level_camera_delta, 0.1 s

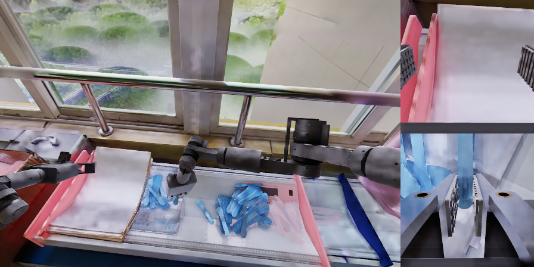R -81 735 392, -18 96 20, 94 10 34, 11. L -421 586 437, 2 69 72, 100 1 -4, 81. Base. Camera 747, 2 69 72, 100 -3 0

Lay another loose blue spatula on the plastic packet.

R498504500499501500498 L500500500500500500500
